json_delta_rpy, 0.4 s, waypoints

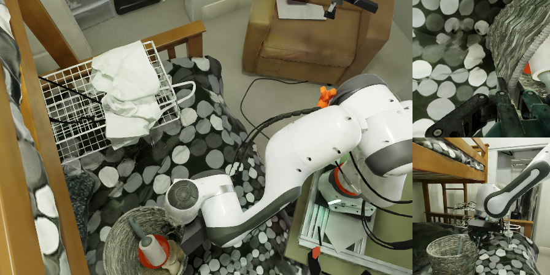R 494 352 256, 7 11 -99, 50 86 13, 12. Camera 375 421 1291, 13 -34 -93, -94 -35 0

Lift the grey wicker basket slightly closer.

{"arm": {"position": {"x": -5.8, "y": -4.5, "z": 23.6}, "rotation": {"roll": 0.3, "pitch": -0.2, "yaw": 0.0}, "grip": 0.00}}
